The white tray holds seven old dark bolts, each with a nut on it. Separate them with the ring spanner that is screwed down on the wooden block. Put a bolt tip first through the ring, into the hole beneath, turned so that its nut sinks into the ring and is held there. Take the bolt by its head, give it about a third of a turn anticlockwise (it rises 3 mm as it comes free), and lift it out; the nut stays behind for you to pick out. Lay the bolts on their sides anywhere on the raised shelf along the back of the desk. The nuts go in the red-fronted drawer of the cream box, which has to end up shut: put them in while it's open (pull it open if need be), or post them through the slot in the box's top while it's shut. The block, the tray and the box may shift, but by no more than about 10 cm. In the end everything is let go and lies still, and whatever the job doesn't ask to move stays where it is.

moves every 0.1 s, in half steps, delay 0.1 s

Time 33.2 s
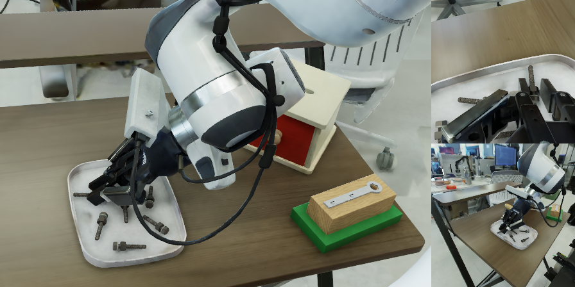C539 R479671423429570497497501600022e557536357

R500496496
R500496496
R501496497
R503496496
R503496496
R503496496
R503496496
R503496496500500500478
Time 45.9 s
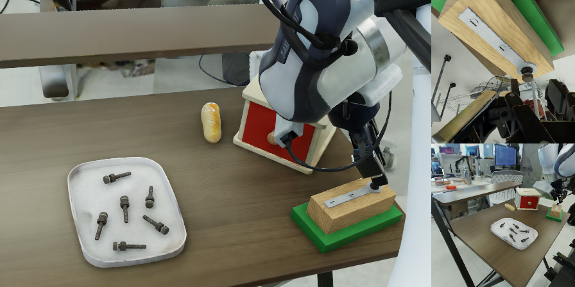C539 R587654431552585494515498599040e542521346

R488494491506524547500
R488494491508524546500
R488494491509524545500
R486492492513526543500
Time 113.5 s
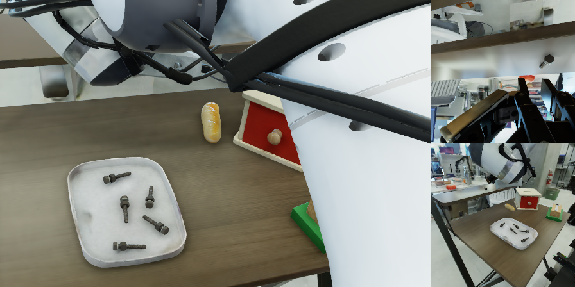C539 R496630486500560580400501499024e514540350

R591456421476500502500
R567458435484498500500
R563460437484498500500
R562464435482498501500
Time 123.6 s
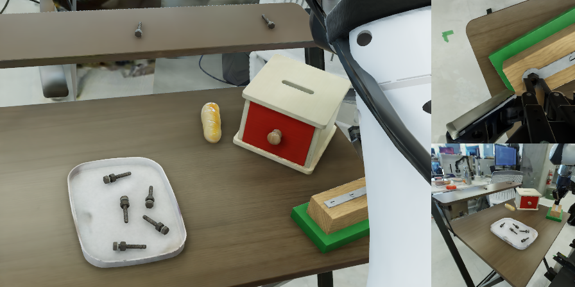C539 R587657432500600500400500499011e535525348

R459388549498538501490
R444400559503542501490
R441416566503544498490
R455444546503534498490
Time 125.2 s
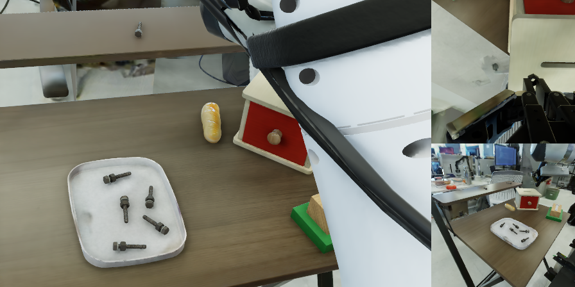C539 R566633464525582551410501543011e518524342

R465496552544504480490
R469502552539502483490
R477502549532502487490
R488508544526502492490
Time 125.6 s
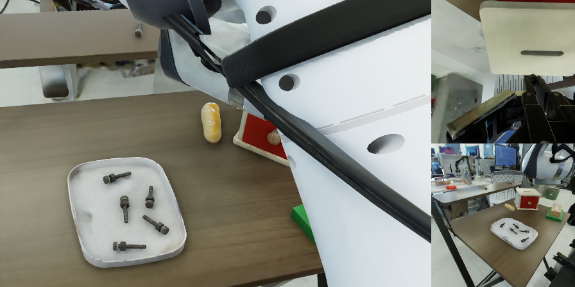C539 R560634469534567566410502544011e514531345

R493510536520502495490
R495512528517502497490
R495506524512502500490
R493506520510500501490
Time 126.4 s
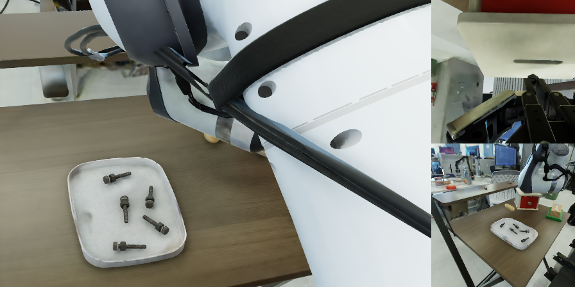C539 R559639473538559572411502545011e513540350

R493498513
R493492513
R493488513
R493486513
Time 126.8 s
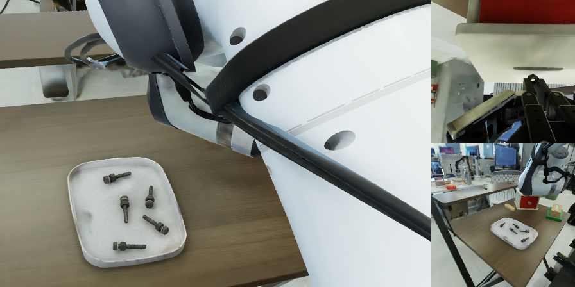C539 R559641473538559572411501546011e513542350

R494490510
R497494506
R497498502
hold
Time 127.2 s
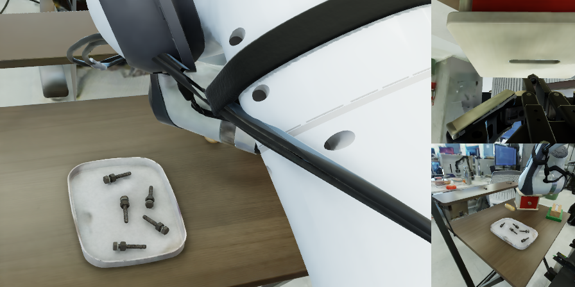C539 R559639474537558573411500545011e513542350

hold
hold
hold
R499504498
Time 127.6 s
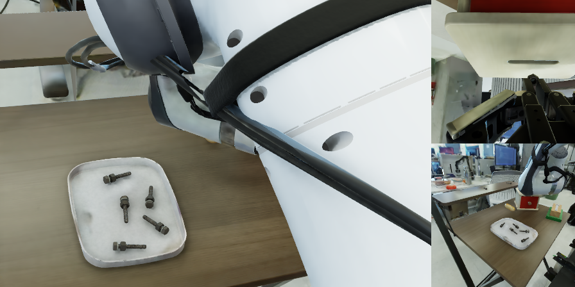C539 R558639474537557573411500545011e512542350

R500508500
R502512499
R500514500
R500514500
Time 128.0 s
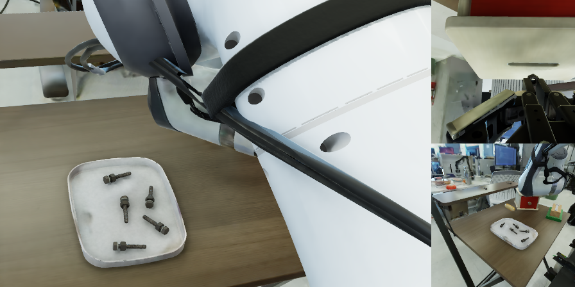C539 R558640474537557573411501545011e512543351

R498514501
R498516501
R498516501
R498512501
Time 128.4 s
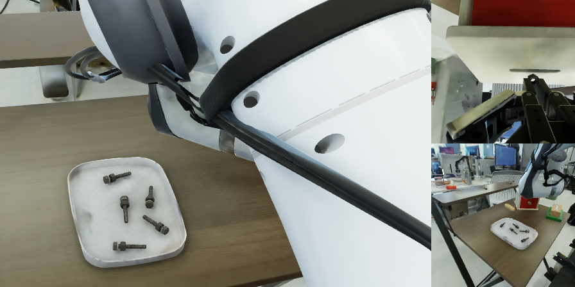C539 R558642474538557573411501545011e512544351

R499508503
R497506504
R497504504
R499504503
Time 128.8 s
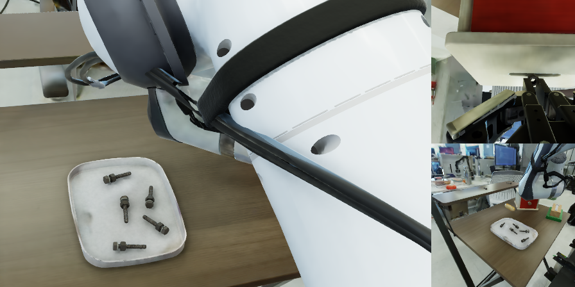C539 R558643474538557573411501545011e512545351

hold
hold
hold
hold
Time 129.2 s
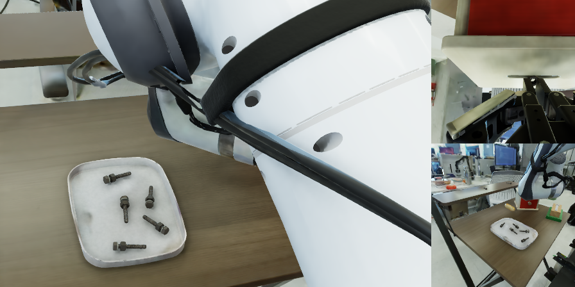C539 R558644474537557573411500545011e512545352

hold
hold
R499498498500498500514
R499498498500498500511
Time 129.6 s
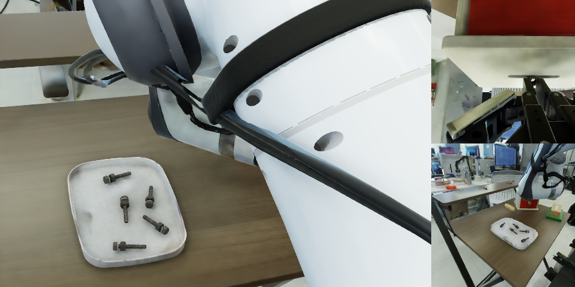C539 R558644474537557573411500545011e513545352

R499498498498500501511
R501496497
R496494497
R498496497
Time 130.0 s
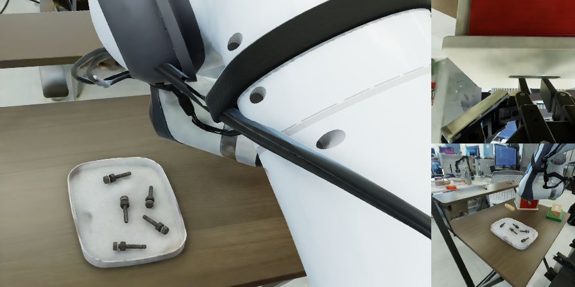C539 R559644475537557574411500545022e513545352

R498498497
R499502494
R499504494
R501504493
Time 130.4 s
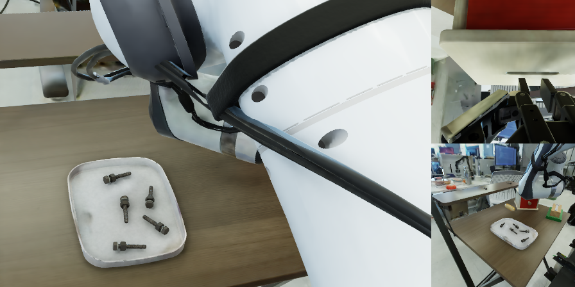C539 R558643475537557574410500545022e513544352

R501504493
R500502496
R500500496
R498500497
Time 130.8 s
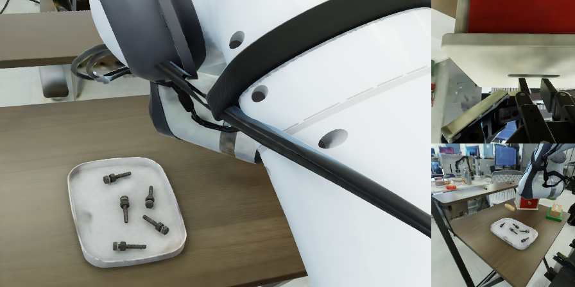C539 R558643475537558573411500545022e513544352

hold
hold
hold
R504498500
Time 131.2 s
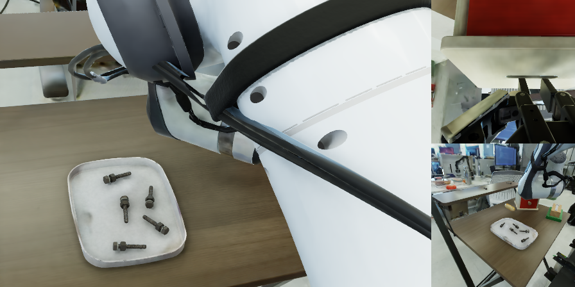C539 R558644474537558573411500545022e513544352

hold
hold
hold
hold
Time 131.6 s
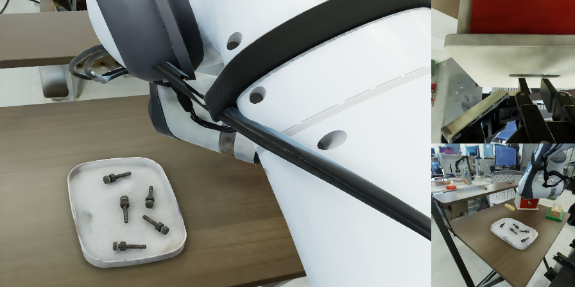C539 R558643474537558573411500545022e513544352

hold
R496484497
R493468492
R484454484495496503500
R475446473488494507500
R455454457476490511500
R436462444467486514500
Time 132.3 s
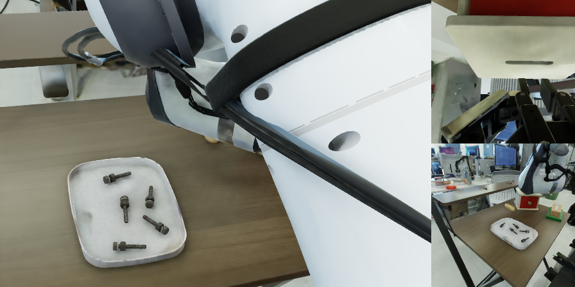C539 R556637472534562571410500543022e512537347

R441472448471486514500
R434482443467486514500
R433494439464484513500
R451496454471488510500e499454457
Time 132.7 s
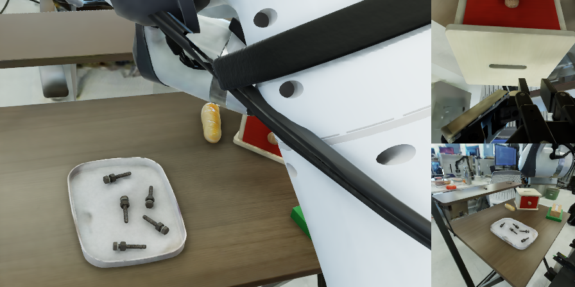C539 R545635464524576560407500537022e512526339

R445496455471486510500
R442500455465484511500
R438502450459482512500
R431498452457482513500
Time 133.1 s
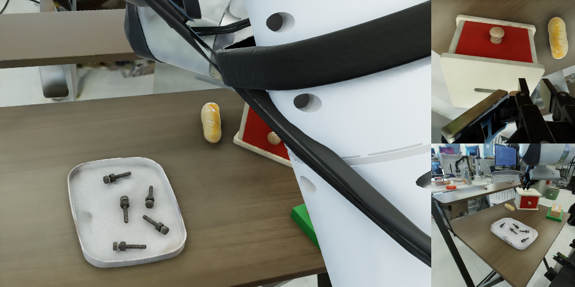C539 R537637457515587548404501529022e511521334

R432498456456482511500
R431498463458482510500
R435500470457482506500
R438504475458480503500
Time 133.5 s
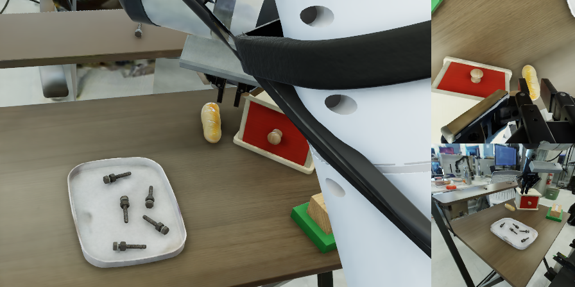C539 R523639445502598521402498518022e513516331

R440510479457480501500
R443516484457480501500
R447524488458480499500
R452534493457478497500
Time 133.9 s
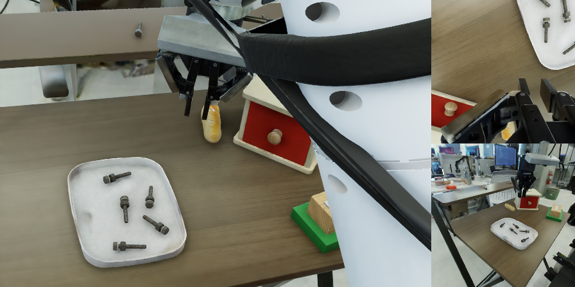C539 R511639434496600495400497508022e513518332

R452544493455478493500
R450552494456478491500
R450560494457478490500
R450568494456478488500
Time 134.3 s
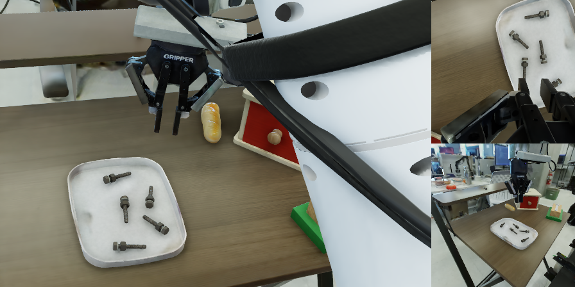C539 R502642427497596472400496499022e512524338

R471560510471484489500
R476566511473484488500
R478570506471486489500
R483564507475488489500
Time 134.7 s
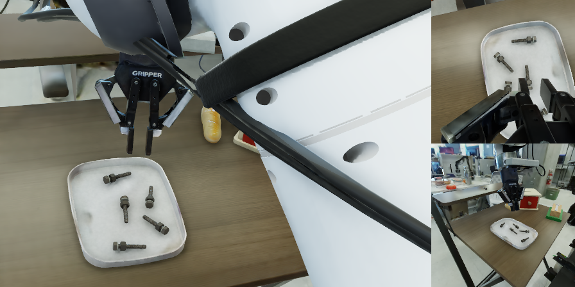C539 R494648421502588453401497490022e509536345

R489570513480488488500
R497572515482490489500
R501564518487492489500
R507562521492496491500
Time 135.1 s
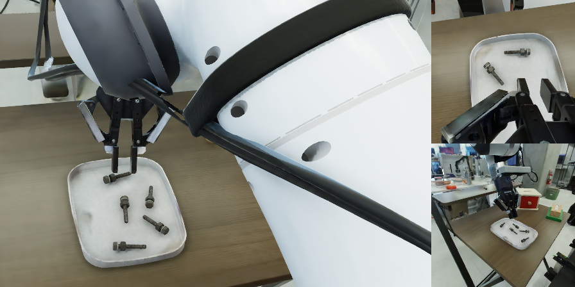C539 R490655417507580441401497483022e508548351

R511558524497498490500
R513554523498500492500
R514546520501500493500
R514544520501502493500
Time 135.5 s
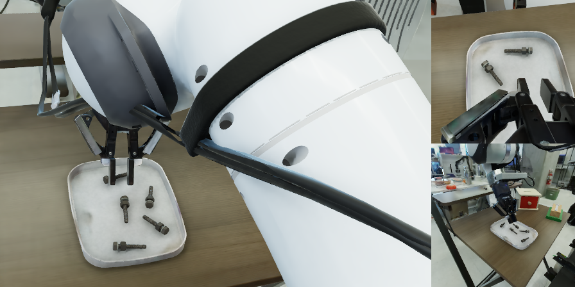C539 R490659416509578438402497481022e509555353

R513544518503502494500
R512544516503502494500
R512546516503502494500
R513544518503502494500
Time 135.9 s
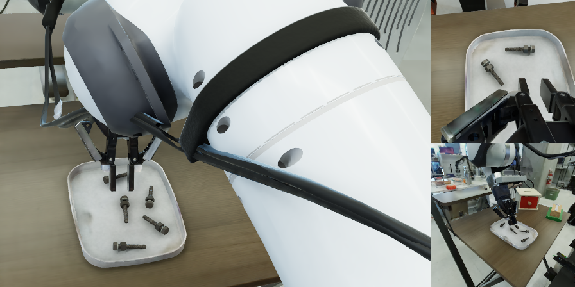C539 R490661416510578438402497481022e509557354

R512540521506502494500
R512536521506504494500
R511532524506504494500
R511530524506504494500
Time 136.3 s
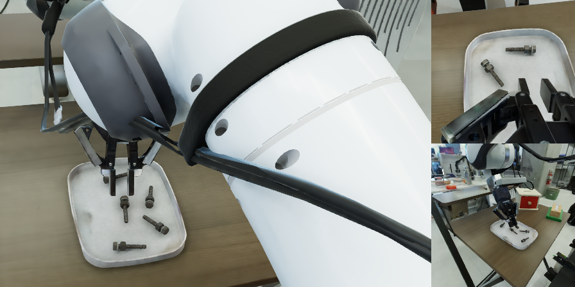C539 R491662415510577437402498481022e509558354

R511530524506504494500
R510530522507502496500
R505524518
R500514509
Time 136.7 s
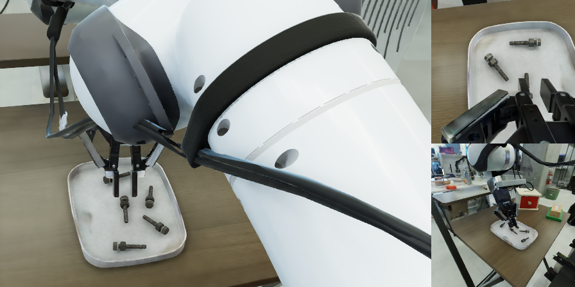C539 R492665417511578439402499482022e510560355

R497504504
R497496502
R497494499
R499496498
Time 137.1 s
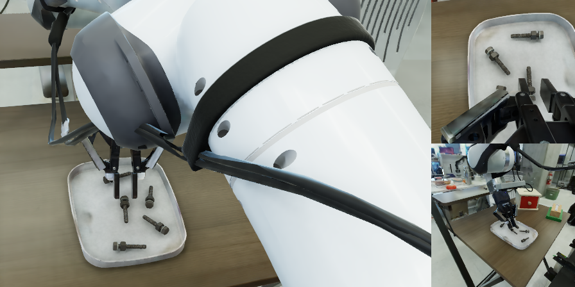C539 R492667419511579440402500482022e510561355

R503498496
R502498495
R502498495
R502498495
R502498495
R502498495
R502502495
R502504492
R502508492
R501510493
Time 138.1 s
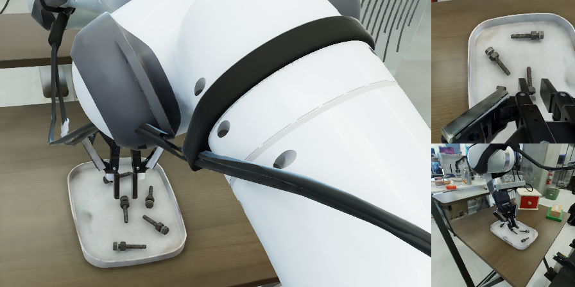C539 R492667418511579439402500482022e510561355

R501510493
R500510496
R500512496
R499512498
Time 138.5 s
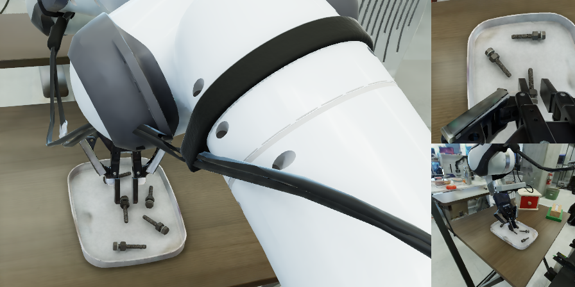C539 R492669417512579439402501482022e510561355

R499512498
R497514499
R497512499
R498510501
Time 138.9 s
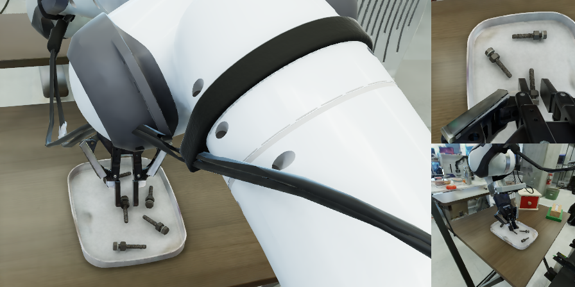C539 R492669417512579439402501482022e509561355

R498510501
R497508502
R497508502
R497508502
R498508501
R498506501
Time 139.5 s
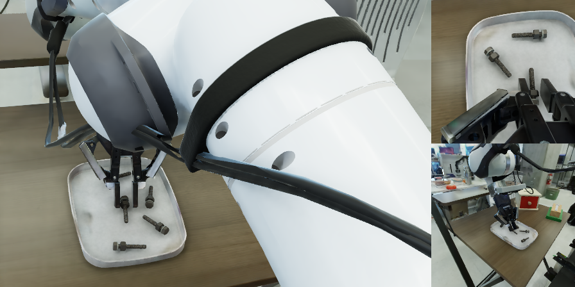C539 R492670417512579440402501482022e509561355

R498504501
hold
hold
hold
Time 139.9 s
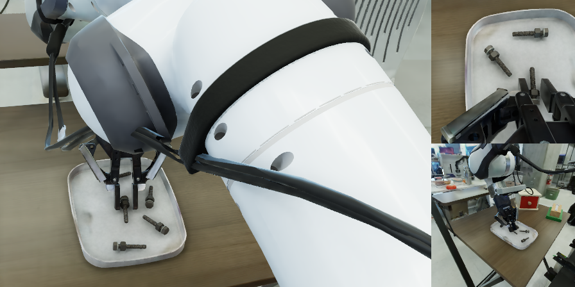C539 R492671417512579440402501482022e509562355

hold
R498498501498502501478
R498498501498502501478
R498498501500502500481
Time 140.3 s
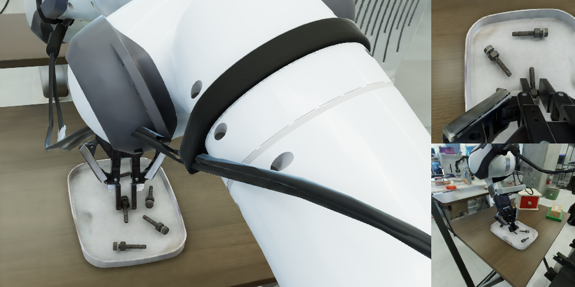C539 R492671417511579440402500482016e509562355

R501498502500500500487
R501498502500500500487
R501498502500500500487
R501482502
R501466502
R503448501502500499490
R505432497503500501490
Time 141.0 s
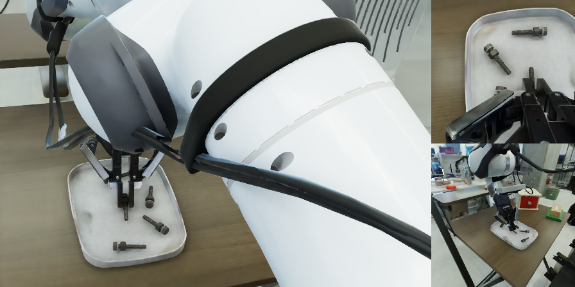C539 R492670418511580440402500482013e509561355

R517420493510498501490
R531414485514496504490
R552418482521492504490
R568424478526492506490
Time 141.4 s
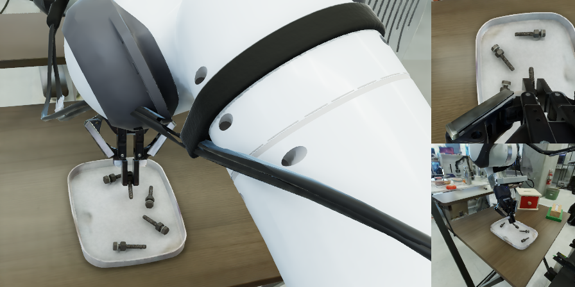C539 R494661422510583446402500481013e509553353

R584434473531490506490
R592440468532488507490
R570456461522490506490
R570462458525490507490
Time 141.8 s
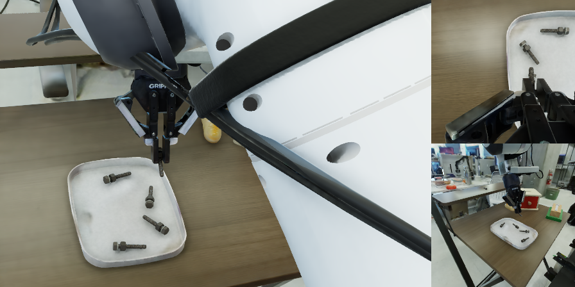C539 R504652425509591460402500478013e509536345

R573464463529488507490
R564470466526488506490e543402439
R568468466527488508490e556400436
R574466472532486512490
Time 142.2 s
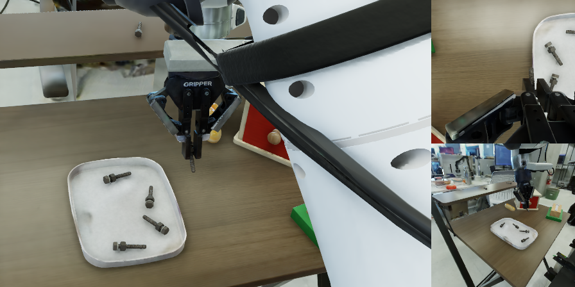C539 R515649425508596474403501475013e513524338

R563468474529486511490
R572466473532486512490
R577466477535486513490
R563472478529486511490
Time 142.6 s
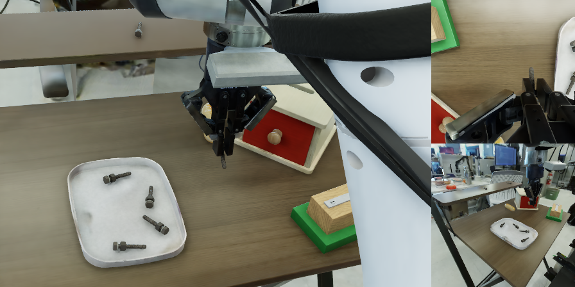C539 R528645426504600492404502470013e520514332

R568472478531486515490
R569472484535486517490
R554476486532488516490
R558476485533486518490
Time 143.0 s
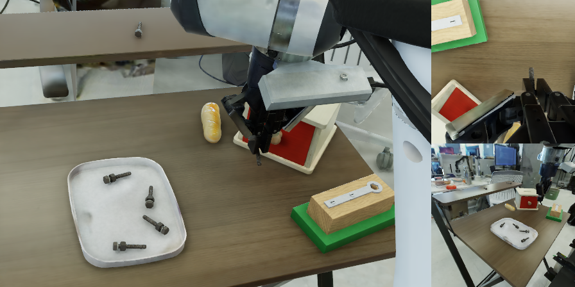C539 R539643426500600506406502467013e527509328

R560474489536484519490
R545476491531486515490
R554476490530488513490
R557474495533486514490
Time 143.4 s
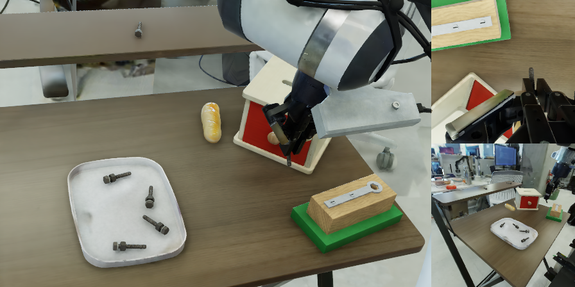C539 R551642426490597523407500463013e537505327

R564474499536486514490
R573476500538486515490
R582476502538484515490
R585476507538484515490
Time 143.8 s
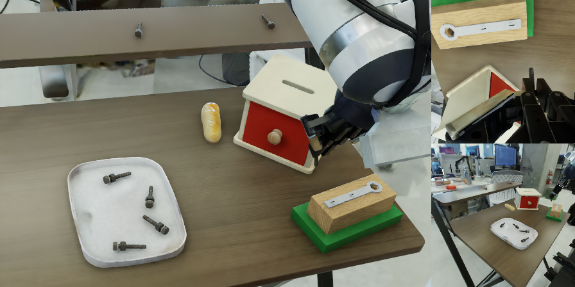C539 R560642426482591537409499460013e544504327

R559476510530484513490
R558478518531484515490
R557484520534484515490
R550488520530486513490
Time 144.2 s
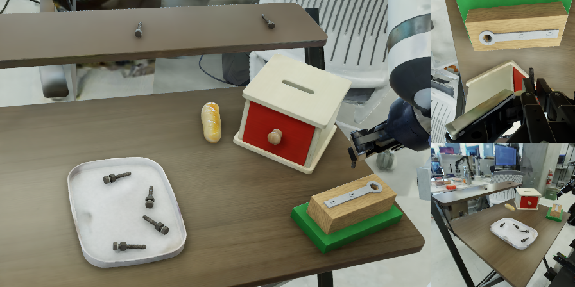C539 R573641426474583549411499455013e552504327

R559502519527488512490
R556512519525488511490
R548518519522488511490
R533526518518490508490
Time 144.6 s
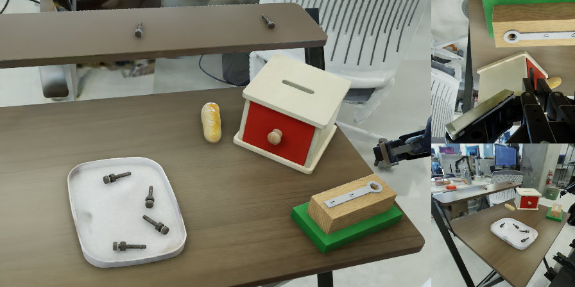C539 R584641427466573559413499451013e558506329

R519530517513492507490
R504530516509492504490
R499524514508492502490e522522522
R496516514508494502490e520516514
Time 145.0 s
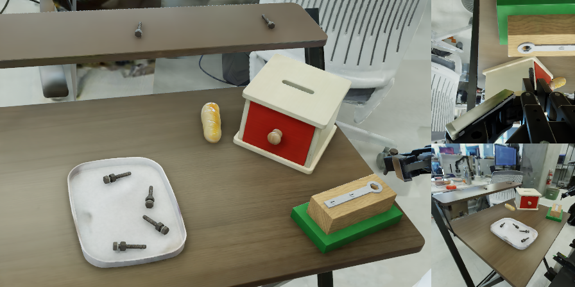C539 R587645428464570562413499450013e560509333

R496510514508494502490
R495510512505496502490
R494512510505496502490
R491514512505496502490
